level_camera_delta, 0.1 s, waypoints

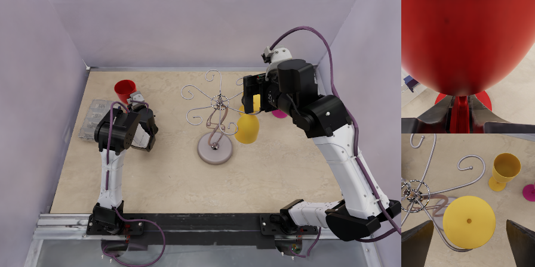R 167 586 458, -28 54 80, 95 5 31, 88. L -304 933 666, -58 6 81, 82 0 58, 9. Camera 968, 0 87 49, 100 0 0

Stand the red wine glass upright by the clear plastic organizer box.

R500501501499500499501 L495503502499497501491
